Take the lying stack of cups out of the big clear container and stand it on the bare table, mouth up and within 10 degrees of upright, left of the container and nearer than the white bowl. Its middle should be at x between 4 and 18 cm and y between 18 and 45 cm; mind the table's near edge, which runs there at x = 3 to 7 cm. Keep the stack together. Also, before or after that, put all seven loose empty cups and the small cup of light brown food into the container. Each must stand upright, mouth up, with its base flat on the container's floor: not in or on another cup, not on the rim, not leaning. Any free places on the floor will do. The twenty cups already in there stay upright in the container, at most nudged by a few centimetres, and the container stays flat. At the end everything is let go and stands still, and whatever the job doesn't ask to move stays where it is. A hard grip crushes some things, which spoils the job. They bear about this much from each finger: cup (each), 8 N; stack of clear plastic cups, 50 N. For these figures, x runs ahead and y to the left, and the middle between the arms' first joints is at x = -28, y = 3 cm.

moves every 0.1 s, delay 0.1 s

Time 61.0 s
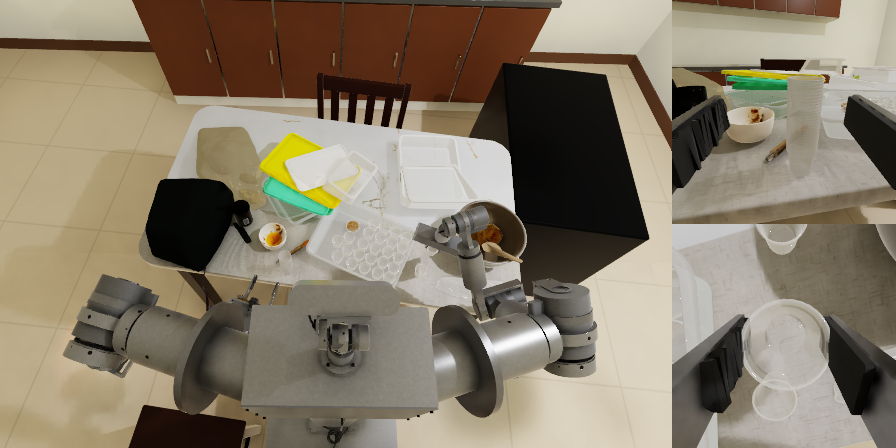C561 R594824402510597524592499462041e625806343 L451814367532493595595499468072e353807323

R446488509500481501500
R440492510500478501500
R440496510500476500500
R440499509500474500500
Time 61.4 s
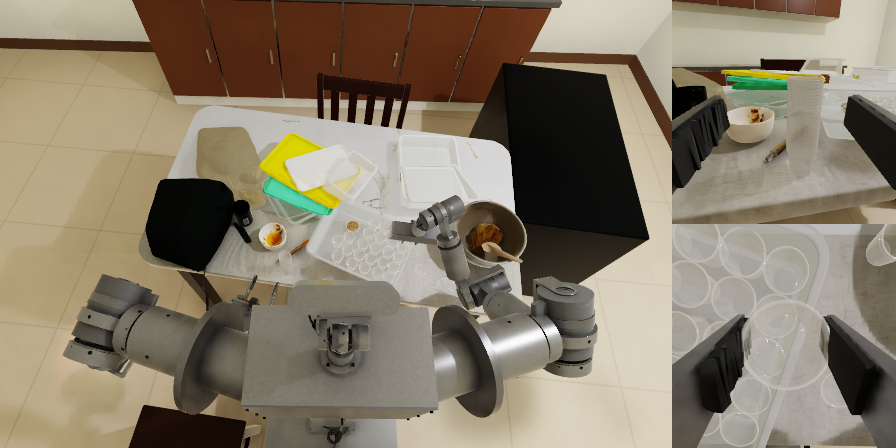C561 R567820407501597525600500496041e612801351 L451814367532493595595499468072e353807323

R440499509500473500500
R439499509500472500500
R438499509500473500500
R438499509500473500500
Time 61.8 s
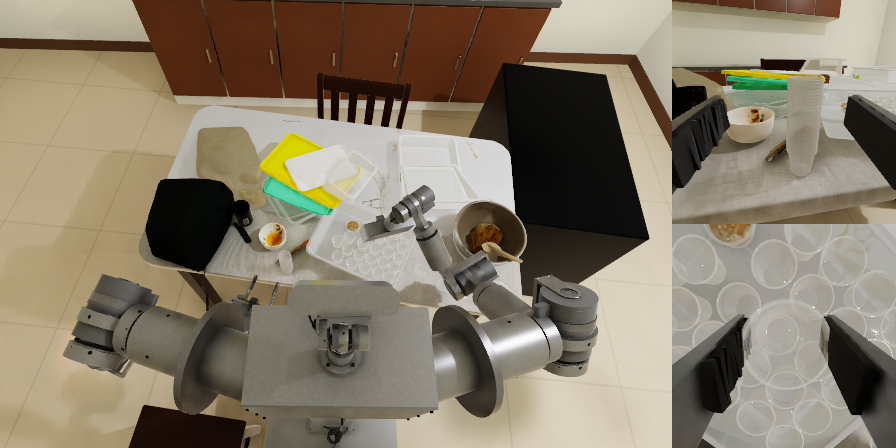C561 R543820411491597524594500533041e602795357 L451814367532493595595499468072e353807323

R439499509500473500500
R441498510500475500500
R440499509500478500500
R441499508500481500500
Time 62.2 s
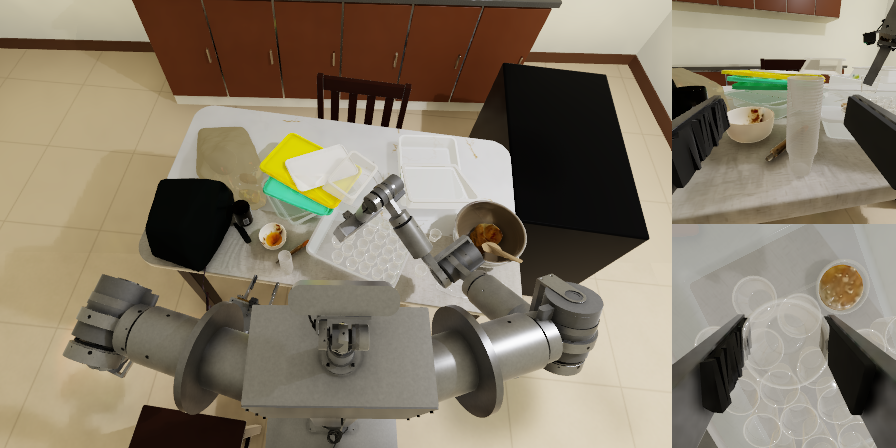C561 R513820416482597518571500570041e588783363 L451814367532493595595499468072e353807323

R453504506500486500500
R462509505500490500500
R481514502500494500500
R496516500500497500500
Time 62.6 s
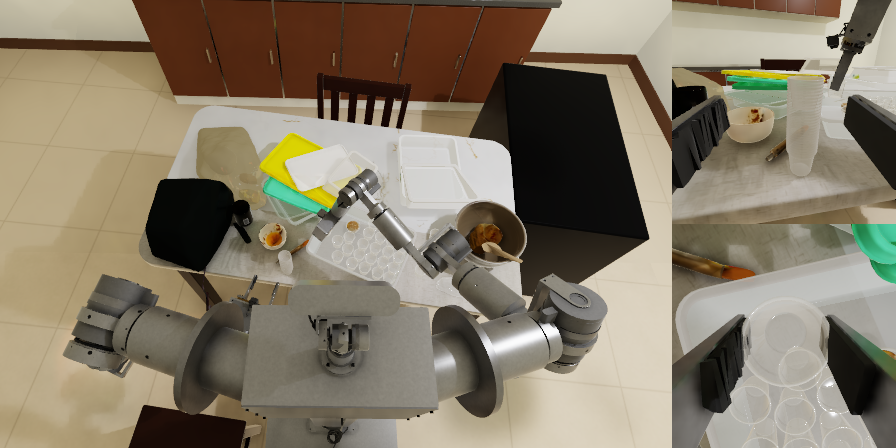C561 R497824419479597515559500581041e578774365 L451814367532493595595499468072e353807323

R500511500
R500503499
R500500500
hold
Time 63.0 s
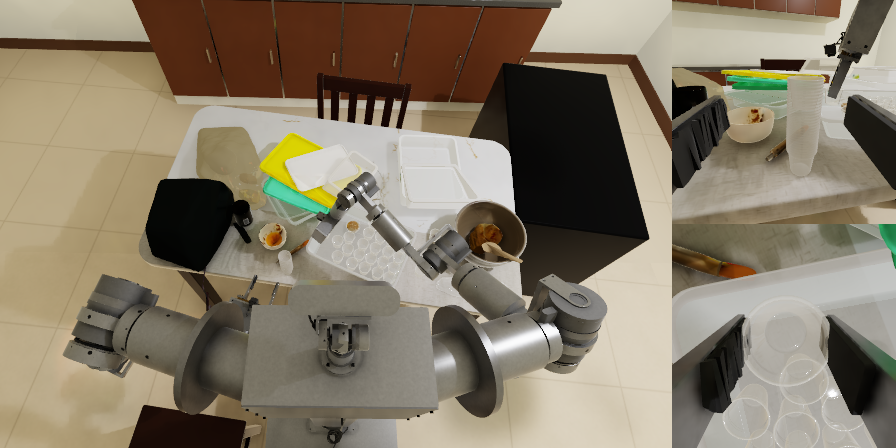C561 R497827419479597515558500581041e578775364 L451814367532493595595499468072e353807323

hold
R500510500
R500520500
R501522499
R501520499
R501516500
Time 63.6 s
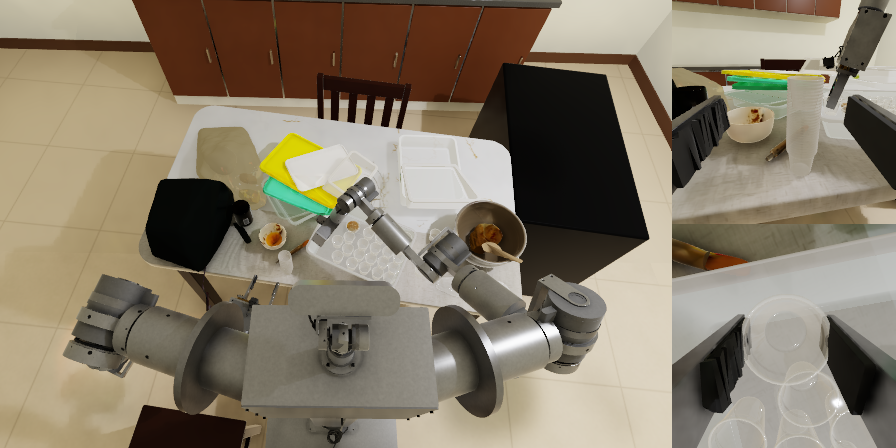C561 R497834419479597515558500581041e578777363 L451814367532493595595499468072e353807323

R500513500
R500509500
R500505500
R500503500500500500507
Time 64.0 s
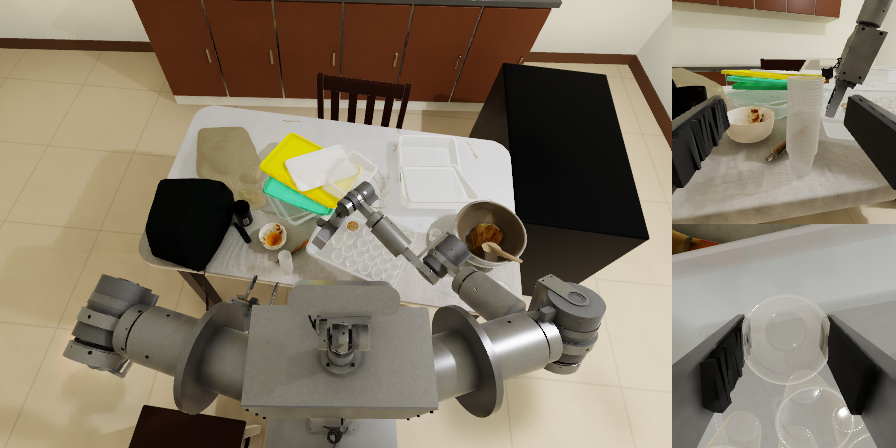C561 R497839419479597515558500581041e579778362 L451814367532493595595499468072e353807323

R500502499500500500507
R500501500
hold
hold
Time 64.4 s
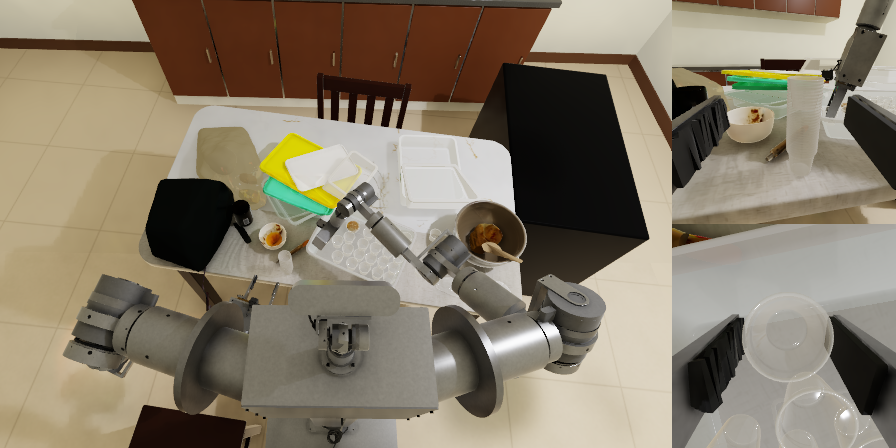C561 R497840419479597515558500581047e579778362 L451814367532493595595499468072e353807323

hold
R500488500
R500476500
R509466497501504500500
R519460494501508500500
R537476488500515500500
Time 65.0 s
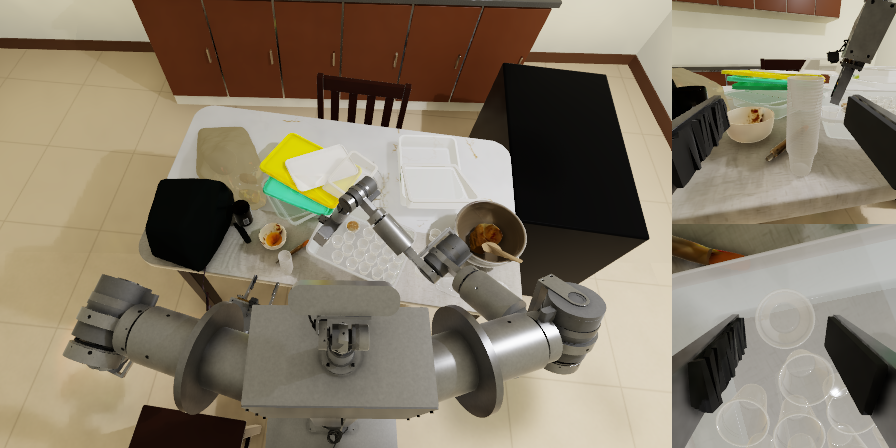C561 R500828417480597516561500579047e581779362 L451814367532493595595499468072e353807323

R552494483500521500500
R557503481501525500500
R557504481501528501500
R556503481501530501500
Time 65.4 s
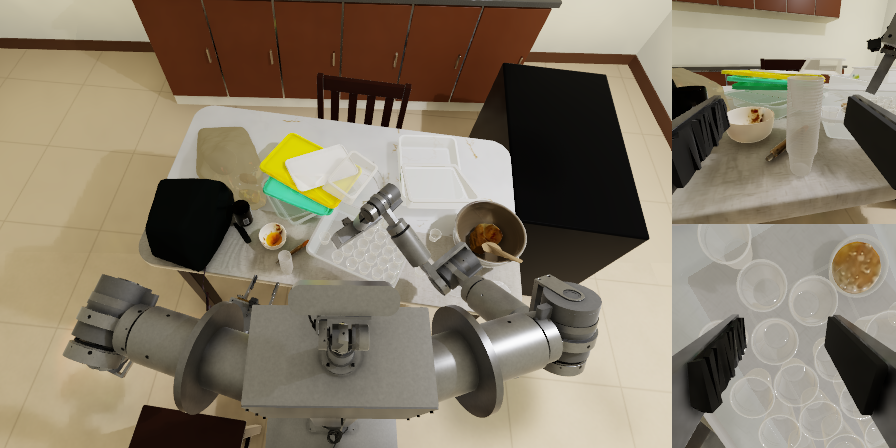C561 R522824410486596523584499554047e591790356 L451814367532493595595499468072e353807323

R554504481501530500500
R552504481500529500500
R551503482500529500500
R554503481501530500500
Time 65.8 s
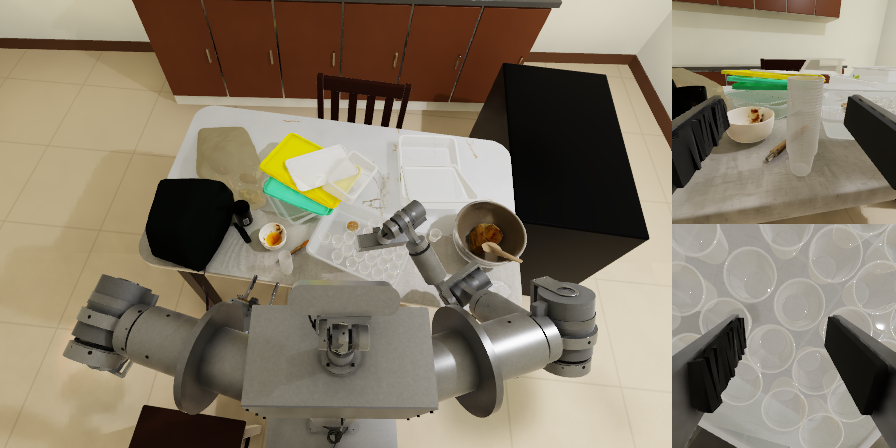C561 R546825401498596527599499510047e601801346 L451814367532493595595499468072e353807323

R555503480501529501500
R556503480501527500508
R555504481500525500508
R546503484500519500500
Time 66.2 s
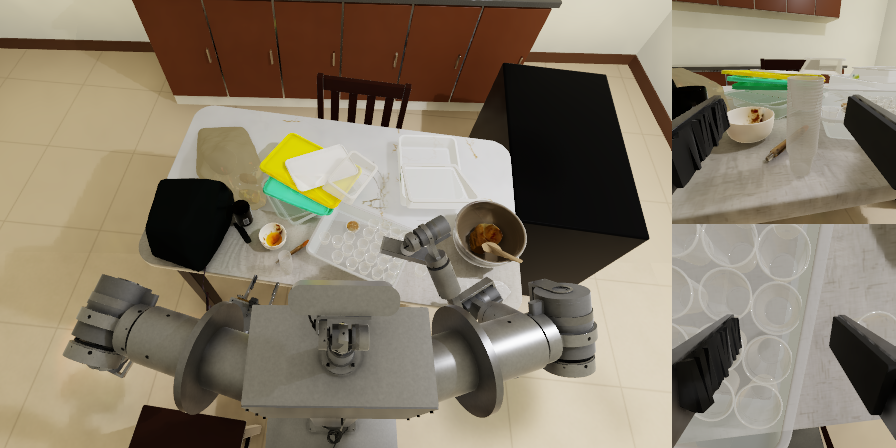C561 R570826393510596527595500467054e609807337 L451814367532493595595499468072e353807323

R538502487501514500500
R529501490501509500500
R520502492500505500500
R510501496500503500500
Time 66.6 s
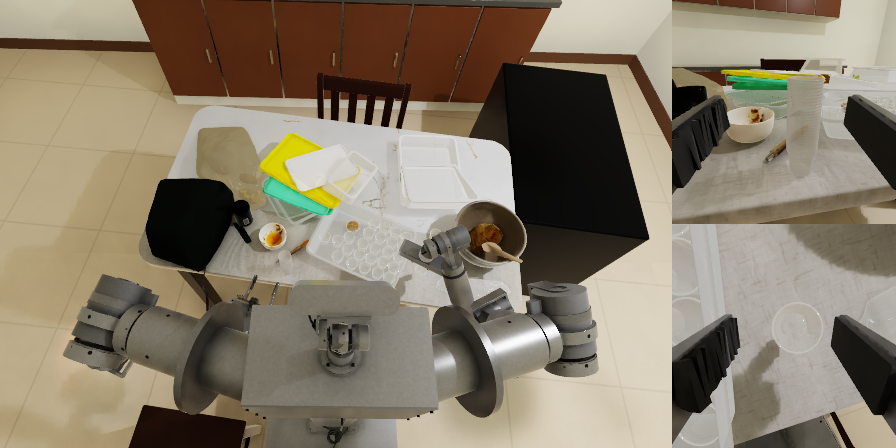C561 R585827387514596525587500451055e617810332 L451814367532493595595499468072e353807323

R502500500
hold
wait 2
R501511500
R501521500
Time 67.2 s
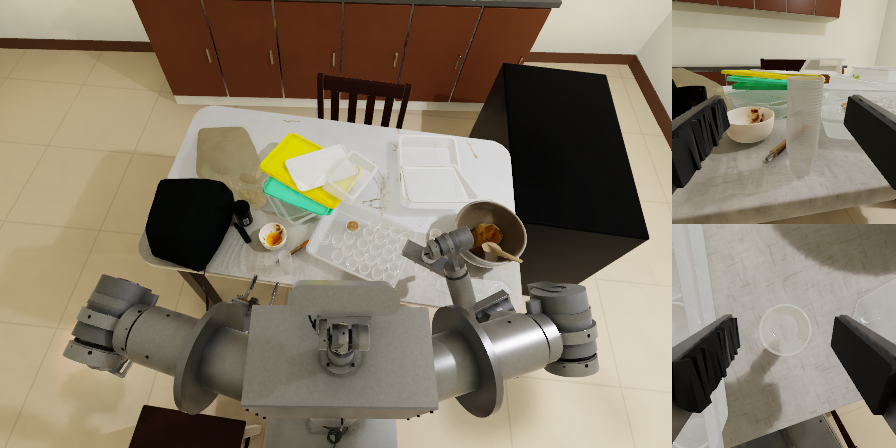C561 R586828387515596525586500449055e618811330 L451814367532493595595499468072e353807323

R501523499
R501521500
R501517500
R501513499
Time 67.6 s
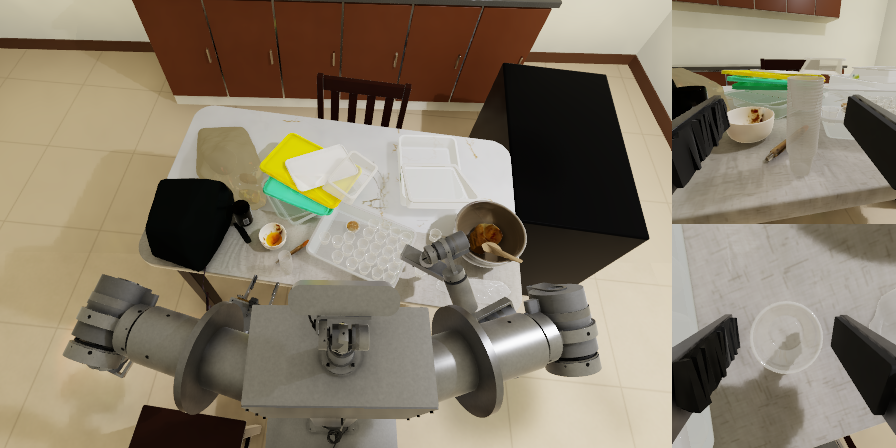C561 R587837387515596525586500449055e621813325 L451814367532493595595499468072e353807323

R501510500
R501508500
R500504500500500500484
R500501500500500500484
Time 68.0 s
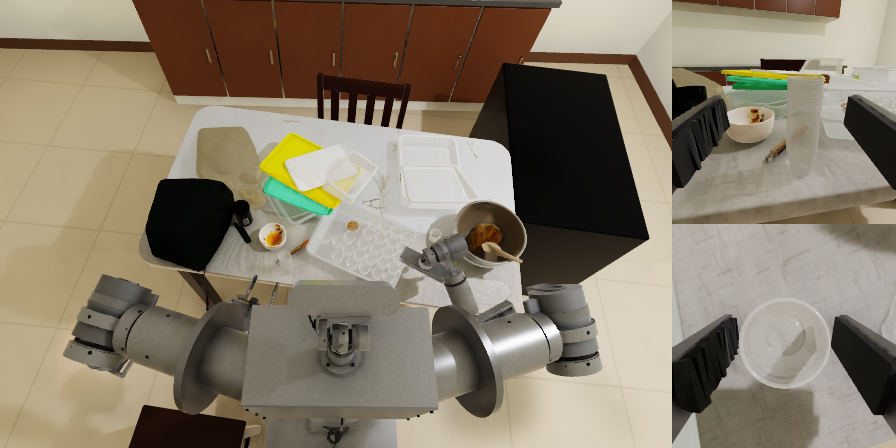C561 R587841387515596525586500449050e623813322 L451814367532493595595499468072e353807323

R500500500500500500494
hold
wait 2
R500493500
R500485500
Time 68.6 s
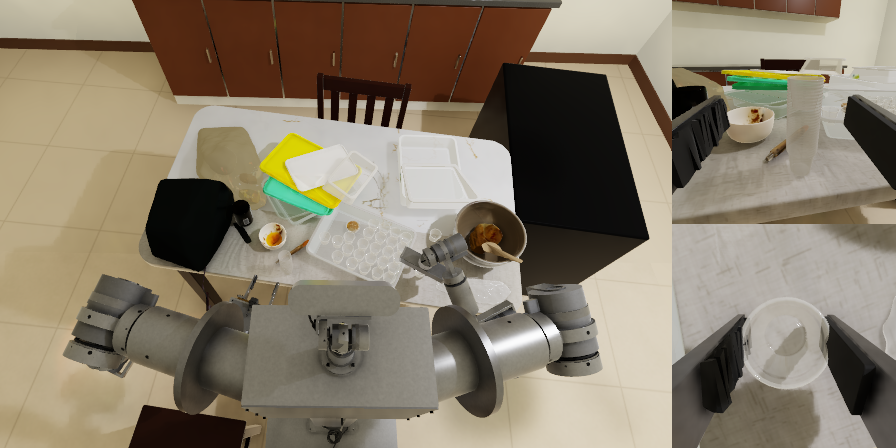C561 R587840387515596525586500449041e623813323 L451814367532493595595499468072e353807323

R499476501
R499471501e494493524
R499474501e496493523
R500478503
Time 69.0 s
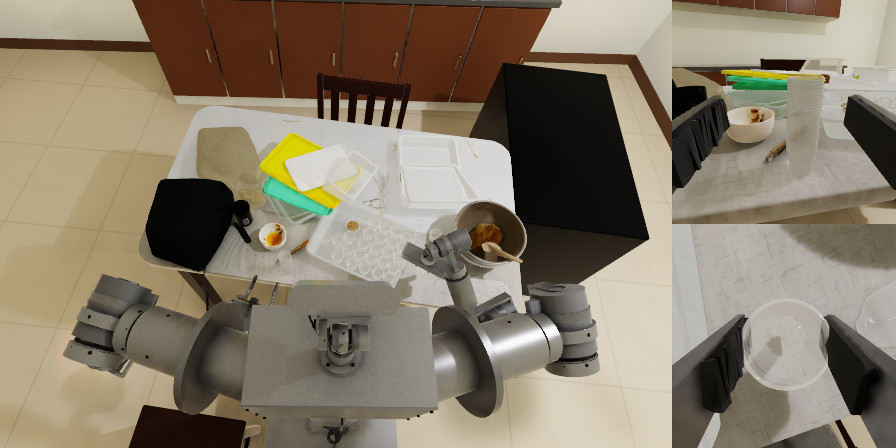C561 R587830387515596525586500449041e620811329 L451814367532493595595499468072e353807323

R500488501
R500498501
hold
hold
